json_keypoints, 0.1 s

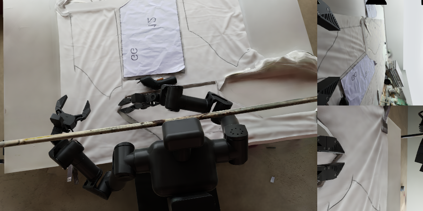R 320 260 39, 1 81 -58, 100 -1 1, 24. L 370 452 198, 89 -36 -29, -38 -93 -3, 108. Camera -26 96 1471, 22 -3 -97, -14 -99 0
{"right": {"points": [318.8, 162.9, 108.9, 298.3, 260.7, 38.9, 342.5, 260.2, 39.3]}, "left": {"points": [263.0, 494.4, 232.5, 345.6, 392.6, 196.5, 393.9, 510.8, 199.9]}}

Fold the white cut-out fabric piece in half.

{"right": {"points": [317.8, 163.4, 98.7, 296.9, 261.1, 28.6, 340.6, 260.6, 28.6]}}
